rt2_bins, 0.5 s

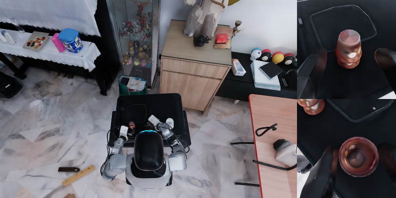R 318 -23 760, 45 48 -75, 76 -64 4, 48. L 303 138 757, 85 -33 -41, -34 -94 6, 59. Camera -134 -16 1846, 53 1 -85, -1 -100 -2

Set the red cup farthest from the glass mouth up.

0 128 127 122 128 128 128 120 138 125 123 129 128 128 36
